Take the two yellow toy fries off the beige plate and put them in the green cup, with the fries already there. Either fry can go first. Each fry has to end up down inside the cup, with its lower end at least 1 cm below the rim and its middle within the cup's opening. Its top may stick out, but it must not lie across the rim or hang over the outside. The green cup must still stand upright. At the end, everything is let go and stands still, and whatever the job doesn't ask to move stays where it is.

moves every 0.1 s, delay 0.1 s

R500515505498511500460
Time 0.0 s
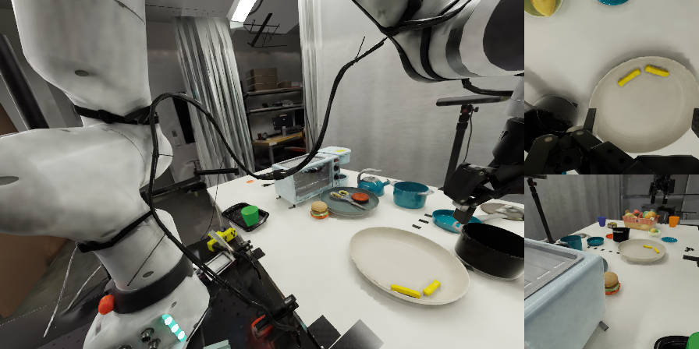C519 R587561308495599513402493520087e485442309

R501530509497522501460
R501544514495532501460
R501553517494537501460
R502555517493539501460
R502554516493540501470
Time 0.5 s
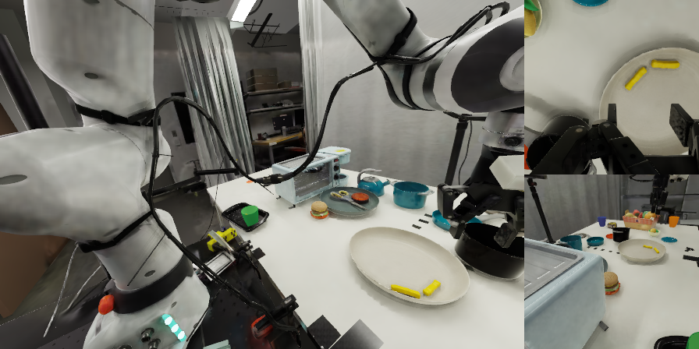C519 R587575313498600509415494552043e489445313

R503552514493540501481
R504551513493541501491
R504549512494538500500
R505547512495535500500
R506533507496524500500
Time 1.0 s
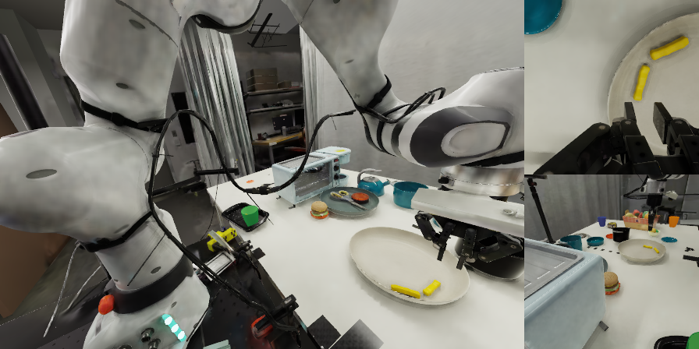C519 R586592318499600503444497583023e496452319

R508518503497514499500
R509506499499508499500
R509499498500505499500
R507497497500504499500
R506497498
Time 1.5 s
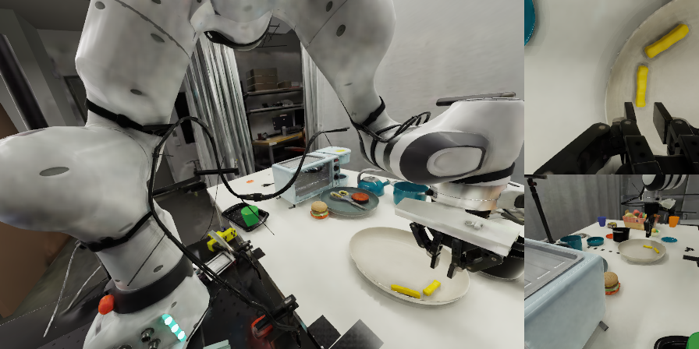C519 R587599320499600500457500590023e499456323

R503499500
hold
R500501502
hold
hold
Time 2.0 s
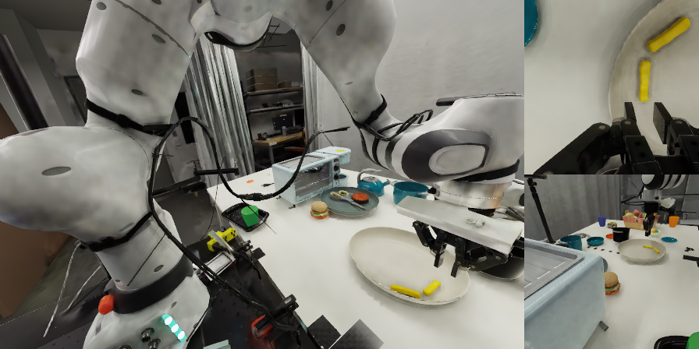C519 R588598320500600500459500591023e499456323

hold
hold
hold
hold
hold
R491512503
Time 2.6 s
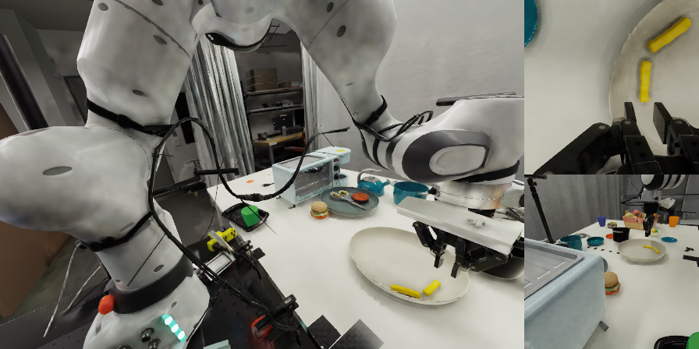C519 R588599319500600500459500591023e500457324

R482525506500499500500
R483535506
R487541505
R494537503
R498530501
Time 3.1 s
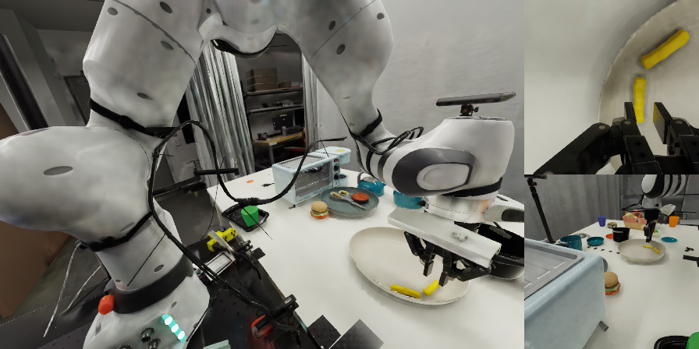C519 R583609321498600499460500592023e502460325

R501520501501498498500
R504512501501498498500
R506505502502498497500
R506502502502498497500
R505501502502498497500
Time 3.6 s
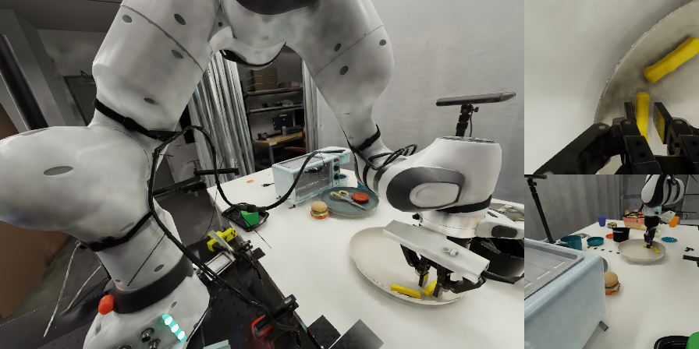C519 R582614320497600499460500592023e505464326

R504501502502497497500
R504501501502497498500
R503501501502497498500
R502501500
hold
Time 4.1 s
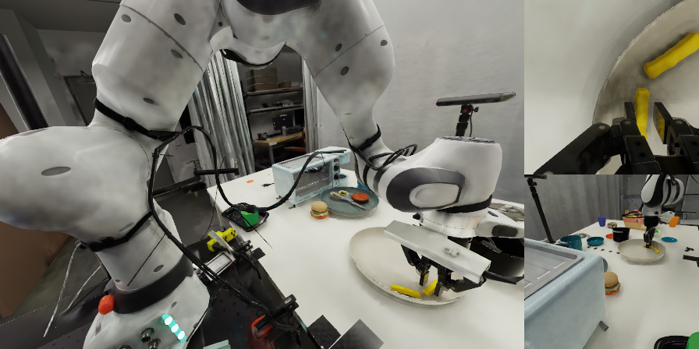C519 R584614321499600500459500591023e505464325

hold
hold
hold
hold
hold
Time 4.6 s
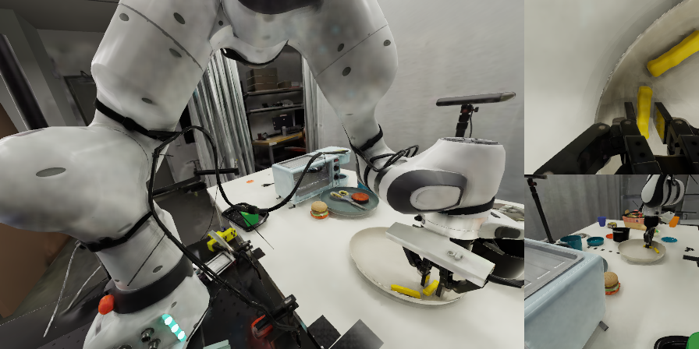C519 R584614321499600501458499591023e505464324

hold
hold
R499500500499501500476
R499499500499501500476
R499498500499501500479
R499497500499501500490
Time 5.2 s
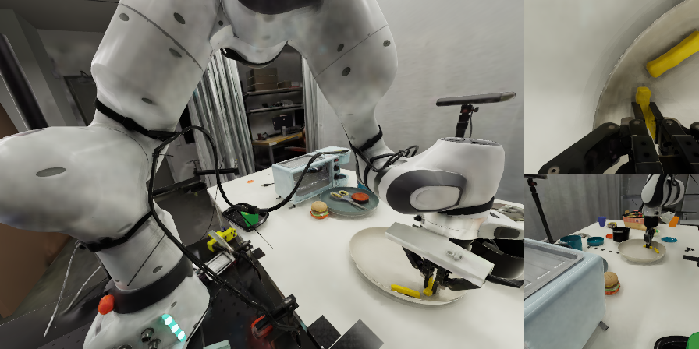C519 R584614321499600501458499591009e505464324

R499479500499501500491
R499460500499501500491
R495434503499503500491
R488413506500505501491
R467412520500508502491
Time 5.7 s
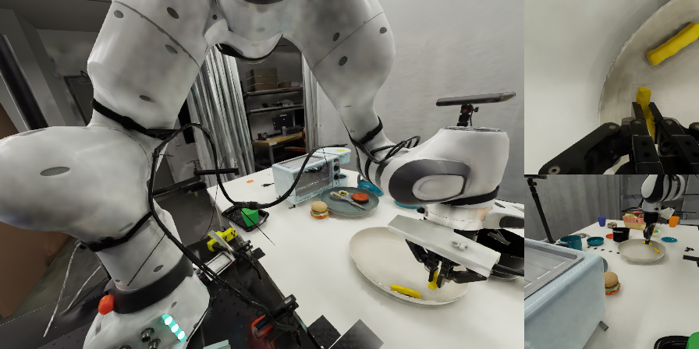C519 R586604321502600500459500591009e500458325

R448418532499509502491
R429442545499509503491
R417464552499509503491
R412481554499510503491
R413489552498510502490
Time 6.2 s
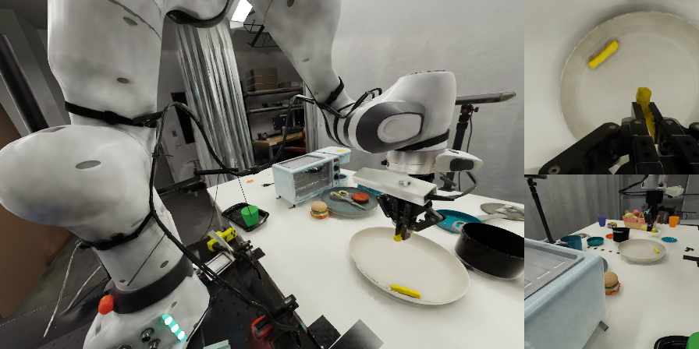C519 R568585339500600502467498595009e482442326

R417491550498510500491
R420491550498510499490
R422490551499510499490
R423490552500510499490
R425489553500510499490
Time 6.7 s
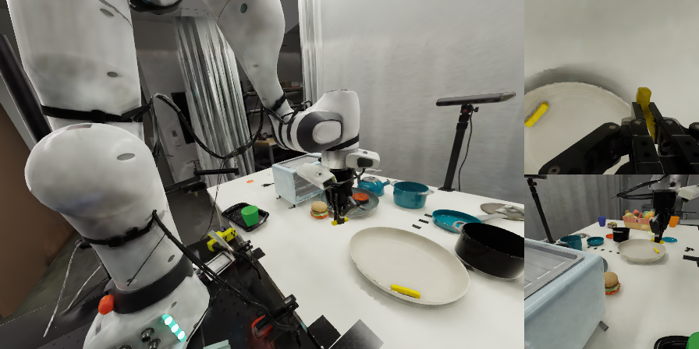C519 R542585357499600500476500597009e469436327

R426490553500510499490
R427490553500510499490
R427491553500510498490
R428492553500510498490
R429493553499510498490
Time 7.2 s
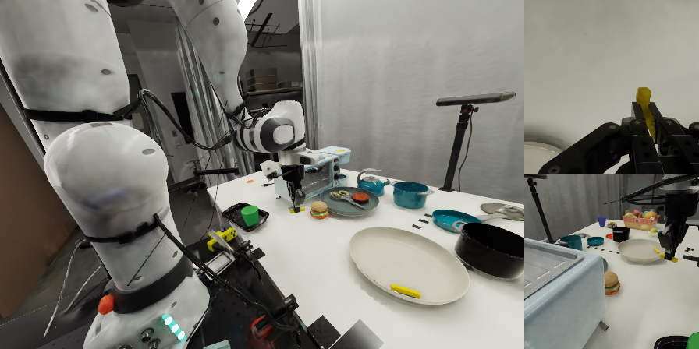C519 R514584379499600500487499599009e459433328

R430496553499510499490
R431498553499510499490
R433501553500510499490
R435504554499510499490
R444506549499509499490
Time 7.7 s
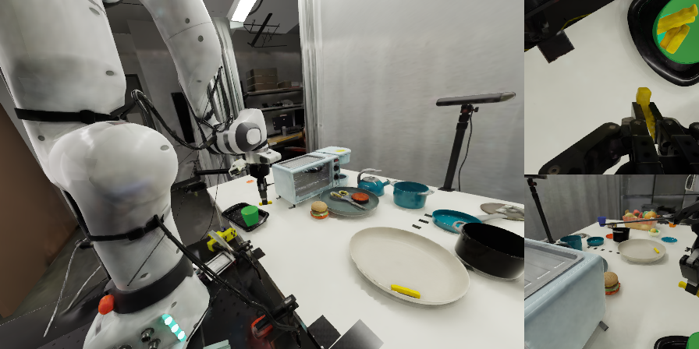C519 R486584400499600501497499600009e452432332

R453508545499508499490
R473508531498506499490
R489507519498504499490
R501505510498503499490
R505503506499502499490
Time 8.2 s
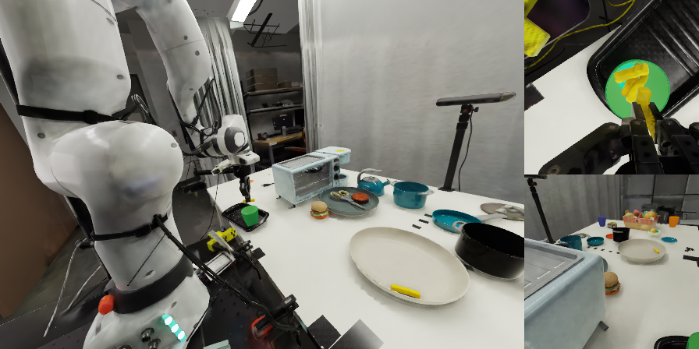C519 R471586412499600501503499600009e450434338

R505501504
R505500504
R504500503
R503501501
R502501500
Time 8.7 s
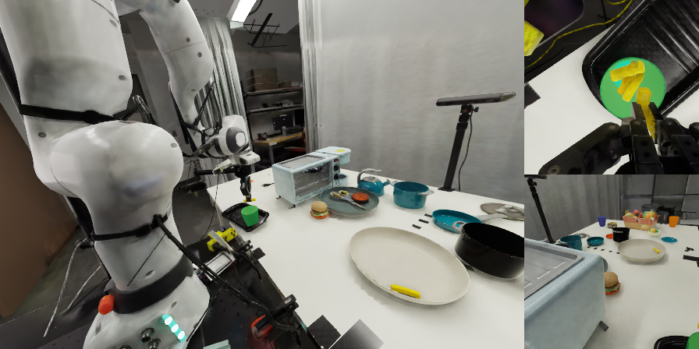C519 R471586413499600501504499600009e450434339

hold
hold
hold
R499499498
R499499498
hold
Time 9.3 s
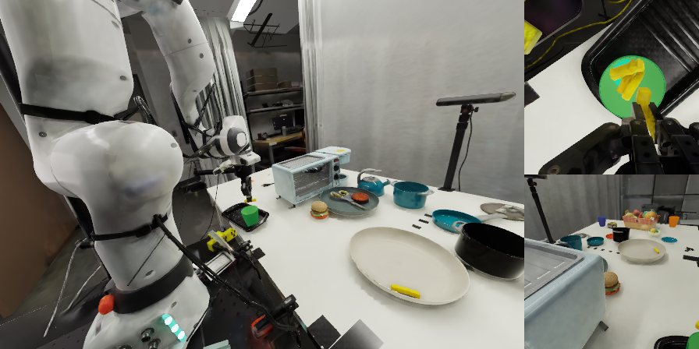C519 R472586413500600501505499600009e451435340

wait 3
R494511497
R487524495
R487537495
R488545497
R491544500
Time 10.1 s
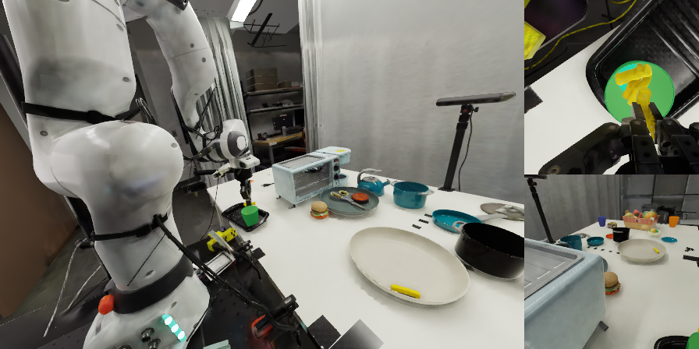C519 R470592411500600499504501600009e452437343

R495540501
R498527503
R500516506
R500508507
R500503507
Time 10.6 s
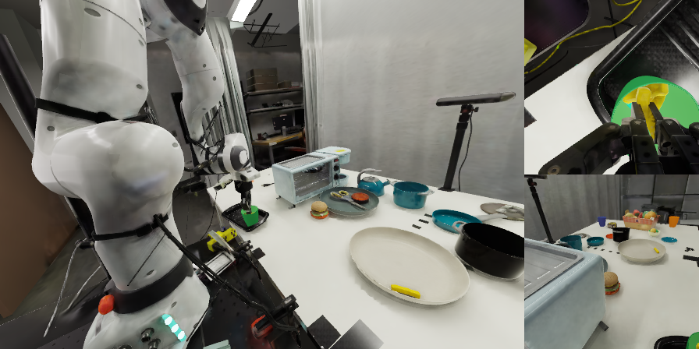C519 R469602410499600498504502600009e455441351

R499501505502500499514
R498500504502500499514
R498482503501500499514
R498463501501501499506
R510444490501503499500
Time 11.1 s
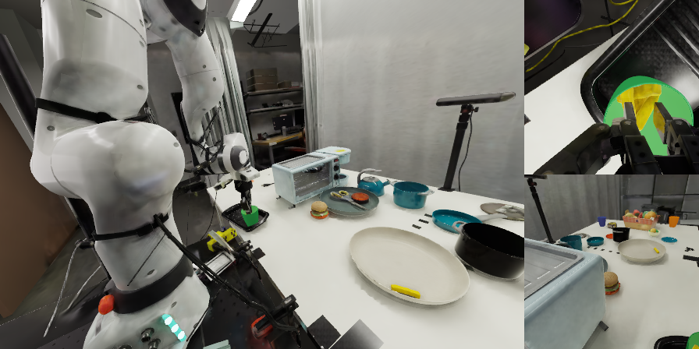C519 R469601412499600500504500600024e454441350

R521428477500506500500
R538439456500508500500
R552455438500508501500
R560476425500507501500
R562491421500507502500
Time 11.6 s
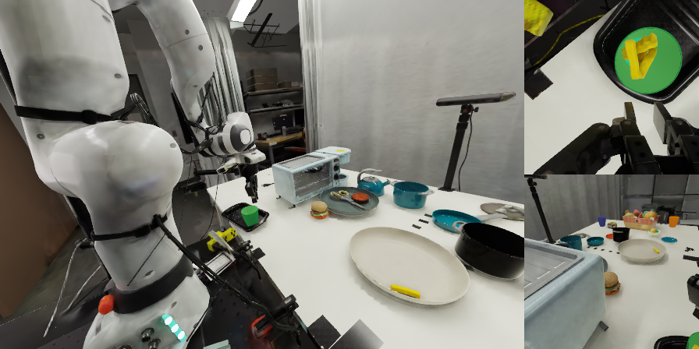C519 R481584405501600500513500599024e451433335

R561498423500507502500
R560500428501507502500
R560500432501507501500
R560499434502507501500
R561500435502507500500
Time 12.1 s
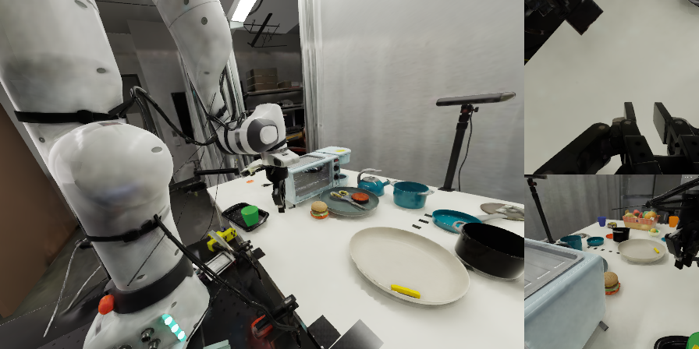C519 R507584378500600498525502597024e455431325

R562500436502506500500
R563502438502506500500
R566504439502506501500
R567507440501506501500
R568509439501507501500
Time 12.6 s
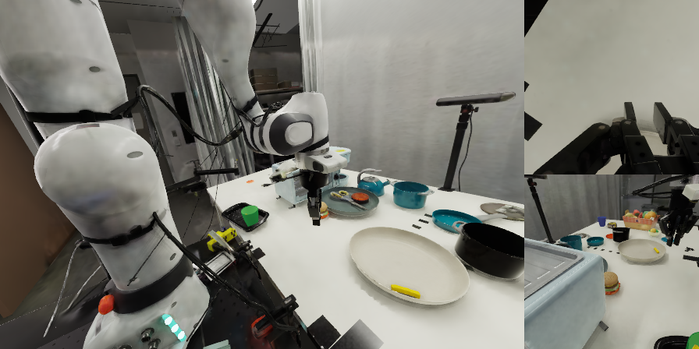C519 R531583354501600499536500593024e461432321

R568514439500507502500
R567518439500506503500
R566527441500506503500
R564536444500506503500
R555541453501505503500
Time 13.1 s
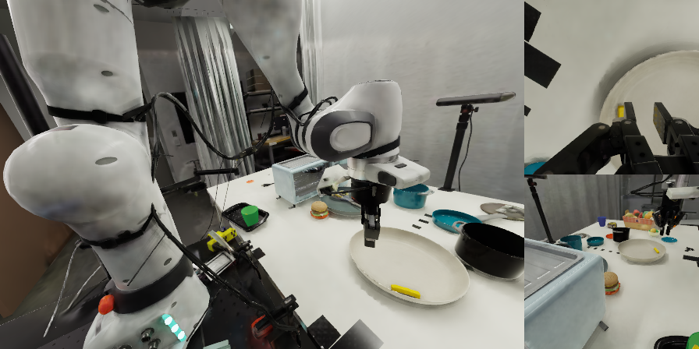C519 R555586330502600499546500589024e474437323

R547544462501503503500
R530534479502501503500
R517523493502500502500
R507512503503499502500
R502505507503498501500
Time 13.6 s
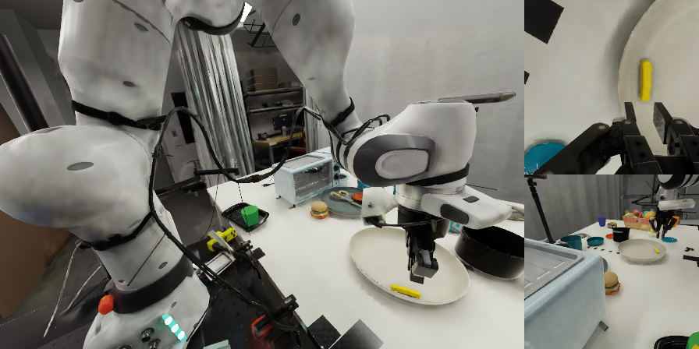C519 R569597317501600497551502586024e490447325

R500501506504498501500
R499501504503499501500
R499501502503499501500
hold
hold
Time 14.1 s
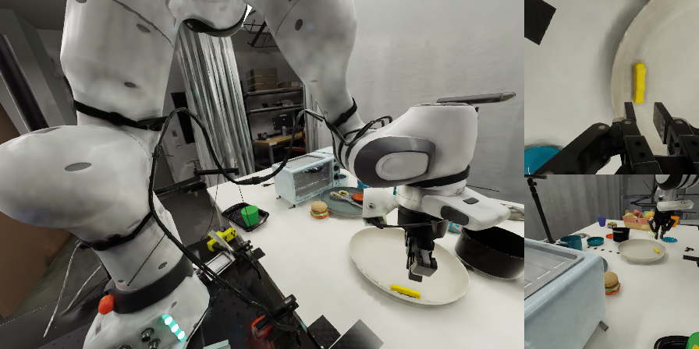C519 R570598319500600500550500586024e491448325

hold
hold
hold
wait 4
R497513505
R494526511500499500500
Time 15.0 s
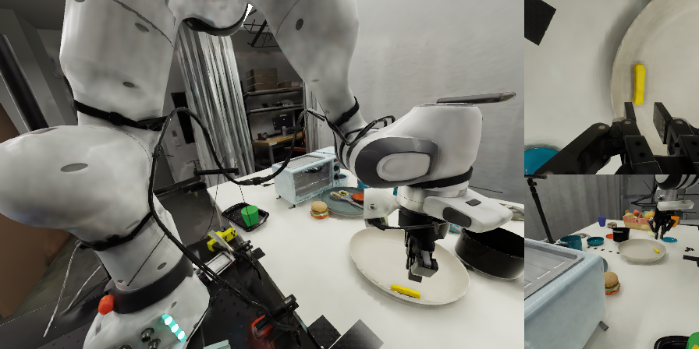C519 R569598319500600500550500587024e491449325

R495537510
R498544505
R502541499
R505535496
R507524495
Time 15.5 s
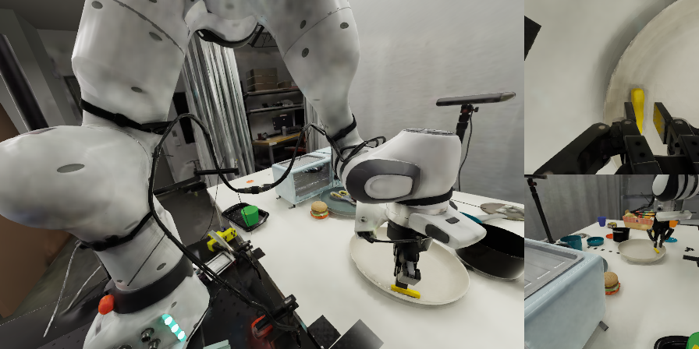C519 R566609322498600501549500587024e496454327

R508516497
R507508498
R506504498
R505503498
R504503497
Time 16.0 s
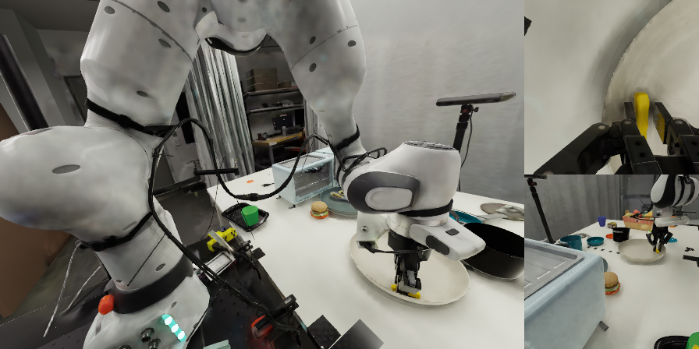C519 R567614322498600501549500587024e499458327

R504503498
R503503498
R502502498
R500502499
hold
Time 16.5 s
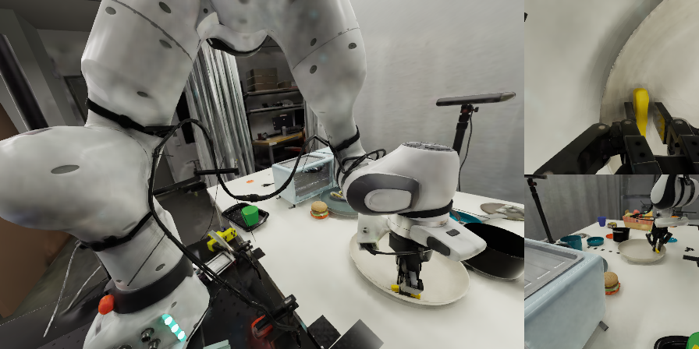C519 R568614322500600500549500587024e500458327

hold
hold
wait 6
R499500499500500501476
R499500499500500501476
R499499500500500501479
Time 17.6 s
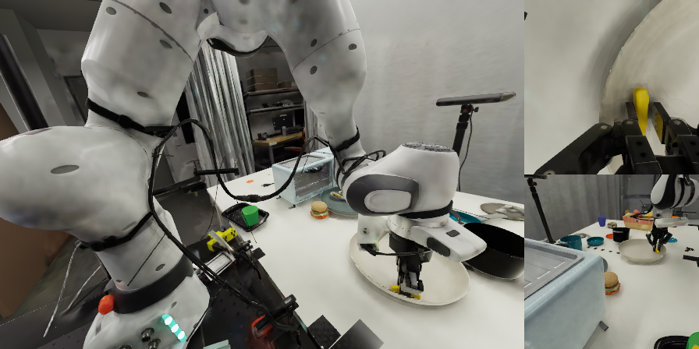C519 R568615321500600500549500587016e500458327

R500497501500500500489
R500478501500500500490
R500460501500500500490
R496433504
R491410509
R471406526
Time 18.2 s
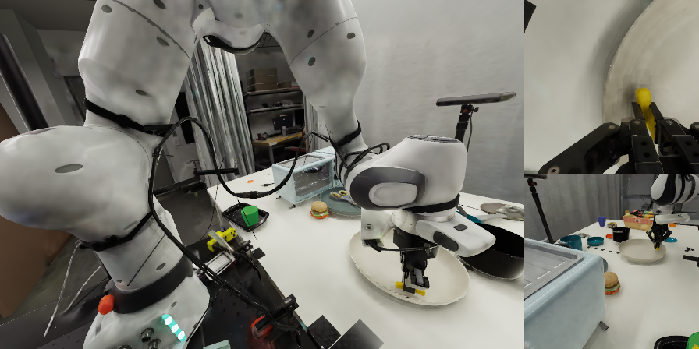C519 R570606320500600499548500588010e494453327

R451412541
R431437555
R419459562
R414476564
R416485562
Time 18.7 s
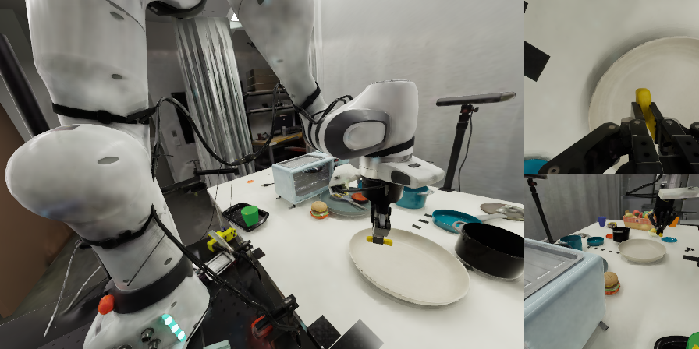C519 R556586336499600500547500588010e475438325

R420488561
R423488561
R425488562501502498490
R426488562502502498490
R427488562502502498490
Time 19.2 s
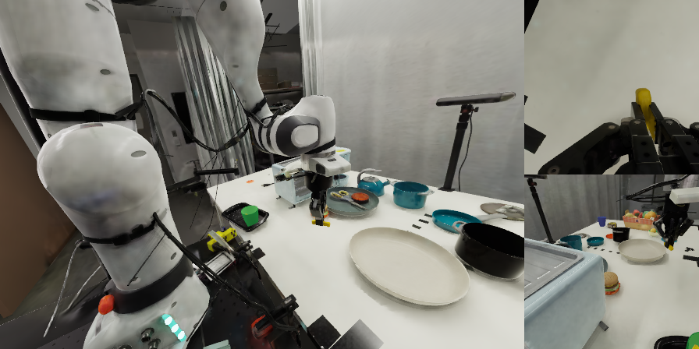C519 R528585360498600499547502588010e463433325

R427488561502502497490
R428489560501503497490
R429490560501503497490
R430492560501503498490
R431495560501502498490
